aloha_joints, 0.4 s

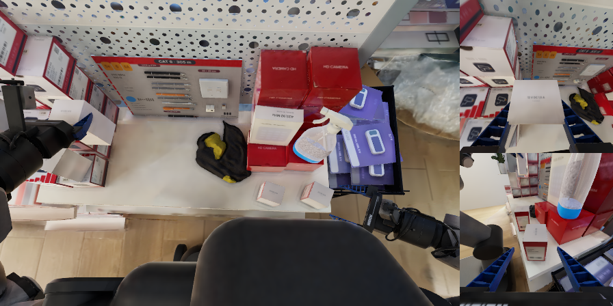R joints -31 -89 98 -80 153 70 105, 217 -308 91, 35 86 -37, 93 -38 0, 91. L joints 10 51 45 -134 -110 -78 -103, 374 402 308, 79 -8 -61, -2 -99 11, 70. Camera 145 21 838, 28 1 -96, 4 -100 0
[0.169, 0.898, 0.788, -2.333, -1.921, -1.366, -1.800, 0.69, -0.533, -1.556, 1.712, -1.396, 2.675, 1.223, 1.830, 0.90]

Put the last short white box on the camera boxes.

[0.155, 0.940, 0.826, -2.062, -1.878, -1.281, -1.530, 0.52, -0.533, -1.556, 1.712, -1.396, 2.675, 1.223, 1.830, 0.91]
